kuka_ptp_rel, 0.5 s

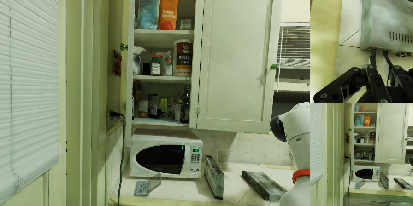R joints -39 46 -43 -94 64 95 2, 306 -538 53, 49 40 -78, 86 -39 33, 19. Camera -94 486 553, 92 -39 -6, -39 -92 4

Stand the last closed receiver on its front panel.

PTP_REL {A1 -1.14, A2 -0.23, A3 1.26, A4 0.50, A5 -0.89, A6 0.16, A7 0.30}
GRIP(18.5)
